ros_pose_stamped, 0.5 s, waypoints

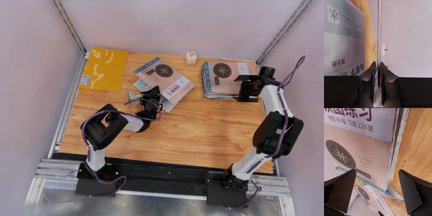R 467 -366 117, 49 3 -87, -87 -3 -49, 83. L 433 69 113, 97 14 -19, 21 -15 97, 5. Camera -42 17 921, 41 1 -91, 7 -100 2
right_pose: {position: {x: 0.4668, y: -0.3660, z: 0.1167}, orientation: {x: -0.697, y: 0.670, z: -0.174, w: 0.185}}
right_gripper: {position: 0.0833}
left_pose: {position: {x: 0.4333, y: 0.0689, z: 0.1125}, orientation: {x: 0.555, y: 0.534, z: 0.518, w: 0.373}}
left_gripper: {position: 0.0053}

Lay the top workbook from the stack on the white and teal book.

right_pose: {position: {x: 0.4631, y: -0.3651, z: 0.1165}, orientation: {x: -0.699, y: 0.670, z: -0.171, w: 0.182}}
right_gripper: {position: 0.0843}
left_pose: {position: {x: 0.4337, y: 0.0694, z: 0.1156}, orientation: {x: 0.552, y: 0.536, z: 0.516, w: 0.376}}
left_gripper: {position: 0.0000}
